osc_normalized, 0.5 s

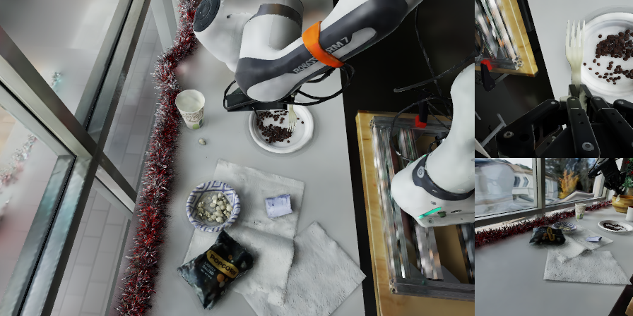R 361 -171 235, -54 -20 -82, 84 -22 -50, 10. Camera 451 331 851, 4 -46 -89, -100 -9 0

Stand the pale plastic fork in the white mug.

[-0.054, -0.403, -0.002, -0.225, 0.025, -0.311, 0.99]
